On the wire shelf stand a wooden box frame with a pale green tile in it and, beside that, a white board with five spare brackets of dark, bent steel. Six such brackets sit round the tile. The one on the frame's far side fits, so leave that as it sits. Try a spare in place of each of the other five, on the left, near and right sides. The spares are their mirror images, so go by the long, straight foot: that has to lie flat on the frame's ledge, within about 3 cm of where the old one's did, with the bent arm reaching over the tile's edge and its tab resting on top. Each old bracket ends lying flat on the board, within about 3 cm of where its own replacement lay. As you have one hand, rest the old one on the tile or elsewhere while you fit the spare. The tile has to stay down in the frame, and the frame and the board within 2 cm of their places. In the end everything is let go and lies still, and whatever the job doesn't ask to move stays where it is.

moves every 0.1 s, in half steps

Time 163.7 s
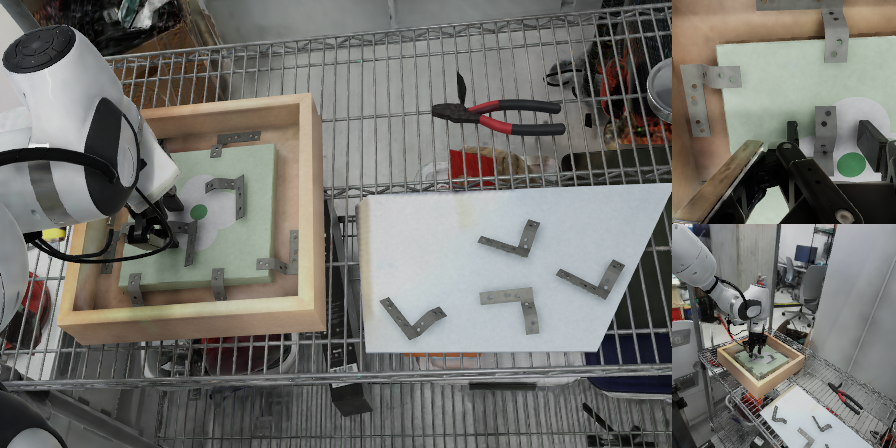C562 R414707358497600498502502600050e429585254

R499494496
R500492497
R502494496
R501496499
hold
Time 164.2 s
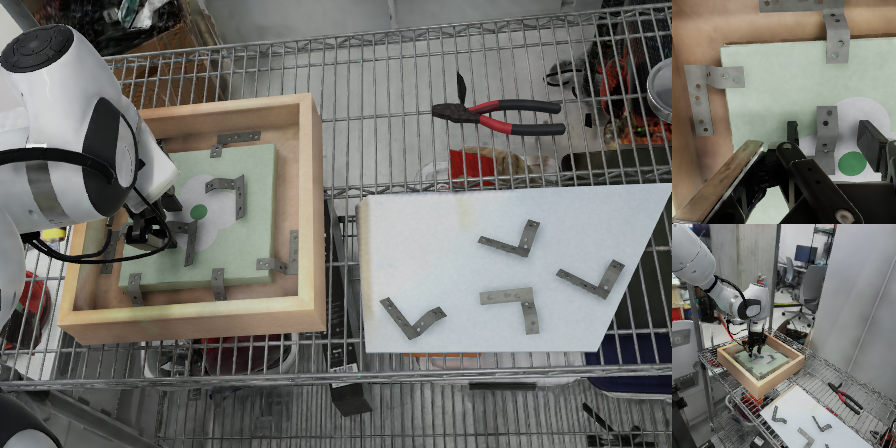C562 R414706357497600498502502600050e429584253

hold
hold
hold
R500500500500500500460
R500500500500500500460
R500502500500500500460
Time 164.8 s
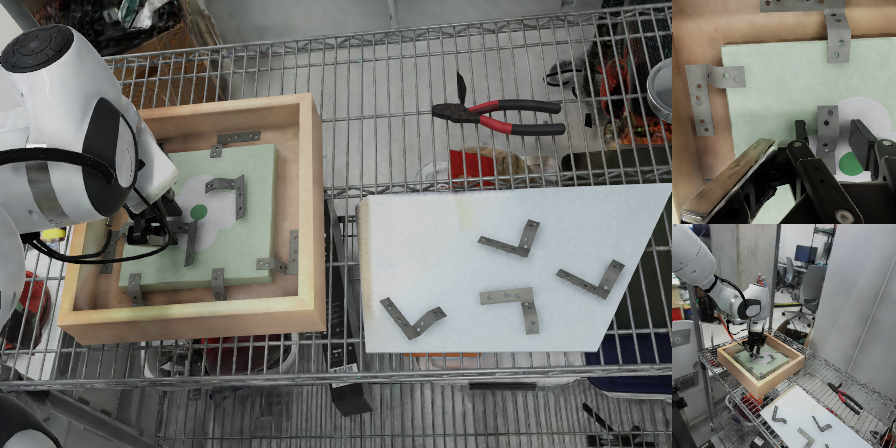C562 R414706357497600498502502600033e429583253

R500502500500500500462
R500490500500500500472
R500478500500500500481
R500462500500500500485
R501448499500500500485
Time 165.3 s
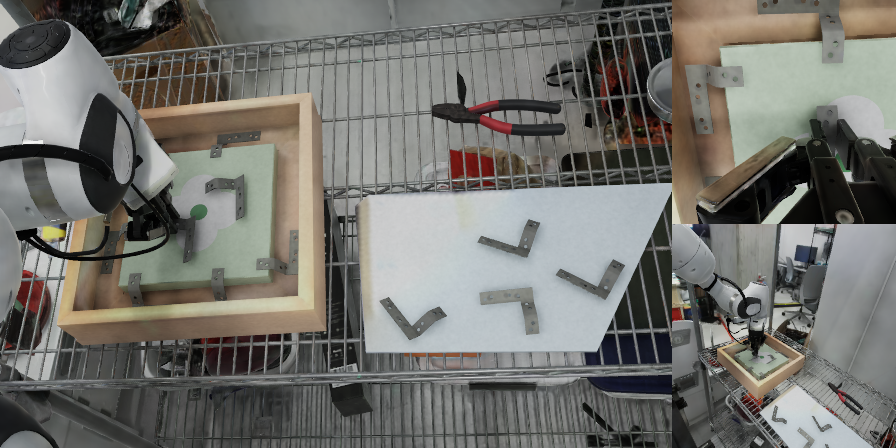C562 R414703358497600500502501600015e430582253

R503458495499500499485
R502470490
R504486486
R504496486
R505498488
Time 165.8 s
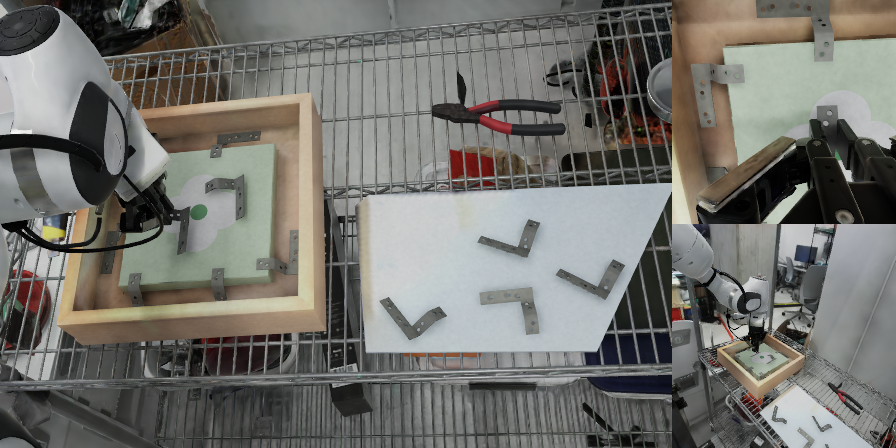C562 R413699358497600500502500600015e430580252

R503498489
R502496493
R502496496
R501496499
hold
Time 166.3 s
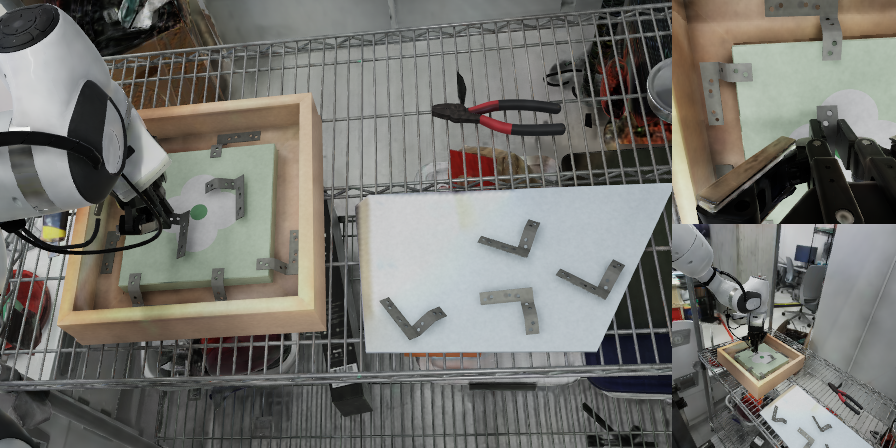C562 R414699357497600498502502600015e430579252

hold
hold
hold
hold
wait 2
R528496502500486500490
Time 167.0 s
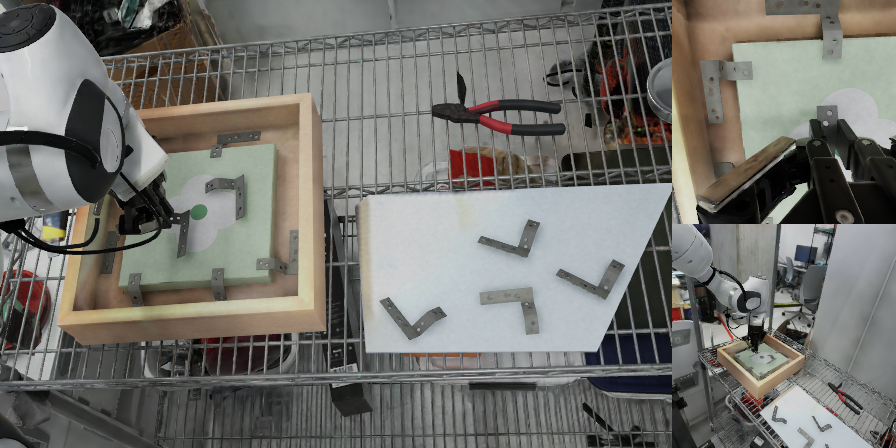C562 R414699357498600499501501600015e430579252

R555488499500470500490
R579482499501458501490
R592478495501452501490
R594474491501448504490
R587474489501446504490
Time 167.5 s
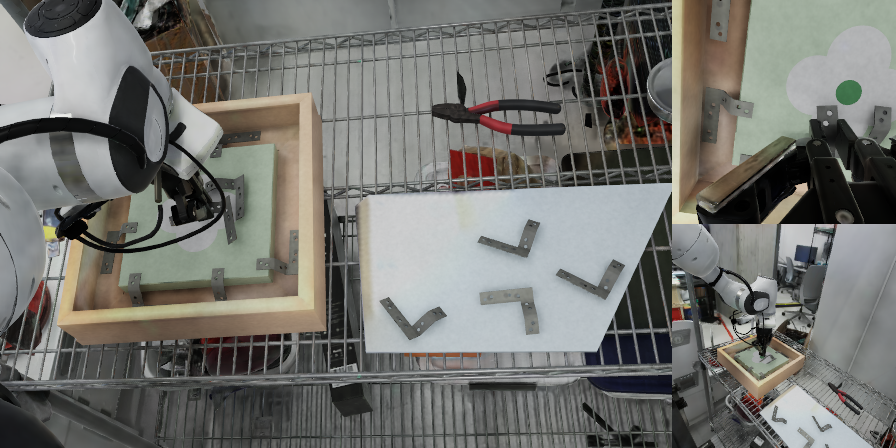C562 R430696358501600498476502597015e436576251

R581474489502444506490
R579476489502444506490
R577480490502444506490
R577484493504444504490
R578488495504444504490
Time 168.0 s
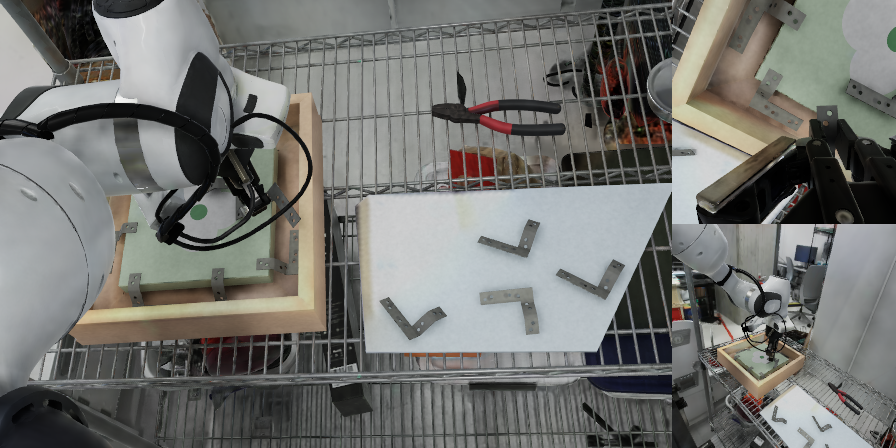C562 R447692356501600497445503583015e445573250

R580490496504444504490
R579492499505444506490
R581494500505444506490
R581498500507444505490
R582500502505446503490
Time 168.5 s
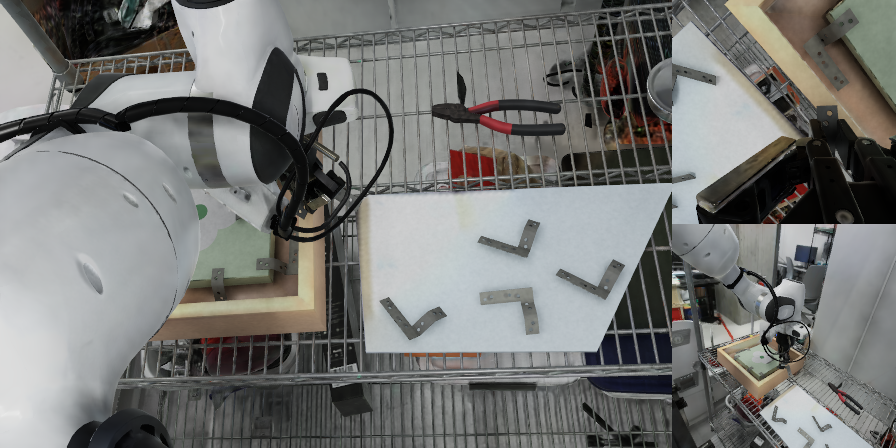C562 R464692355501600497420502560015e453572249

R578518503505446503490
R575534506507448505490
R552538510507460505490
R545558514508466503490
R539570519508470503490
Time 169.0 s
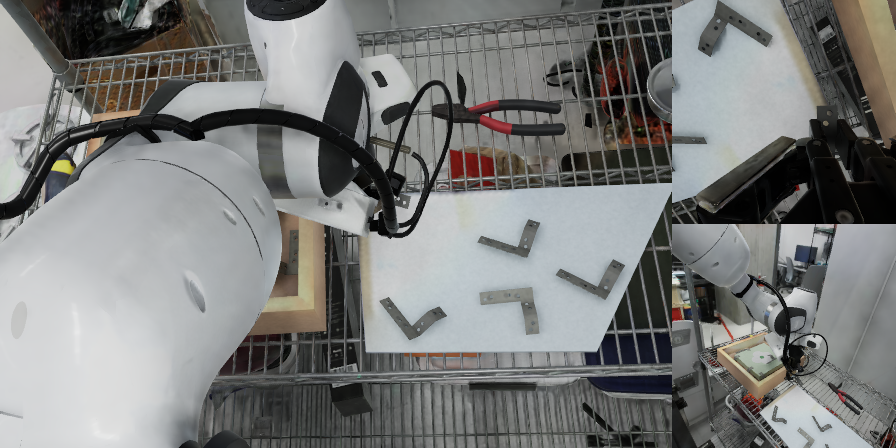C562 R477696352501600496407502536015e460574249

R537576521508470503490
R530564524508476503490
R525558528510482505490
R519550534510486505490
R514544533510490505490
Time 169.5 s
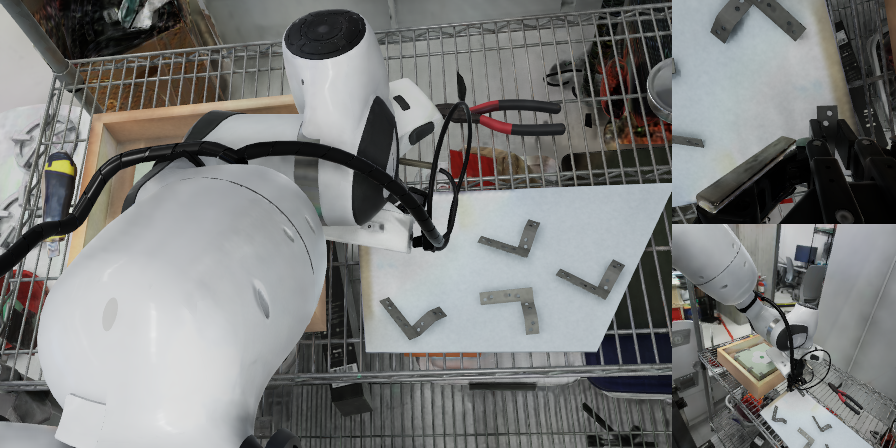C562 R481706351501600496403502525015e464579251

R514540533508492503490
R511536533510494502490
R509528532510494502490
R507528532510496502490
R505528530508496503490
